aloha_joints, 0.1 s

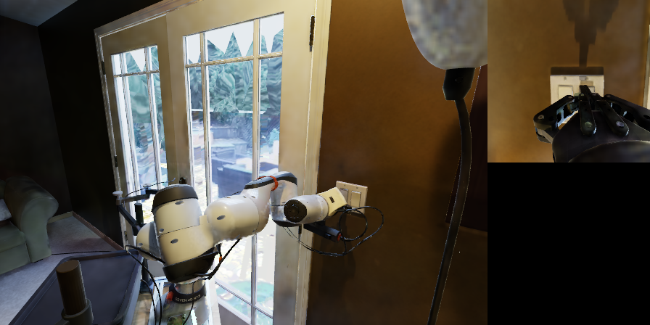R joints 73 -60 -72 -148 15 190 -71, 604 -13 413, 84 49 -24, -51 86 0, 0. Camera 30 -791 813, 21 95 -25, 98 -22 0
[1.268, -1.050, -1.258, -2.582, 0.263, 3.321, -1.235, 0.00]

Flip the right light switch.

[1.227, -1.030, -1.231, -2.561, 0.272, 3.255, -1.220, 0.00]
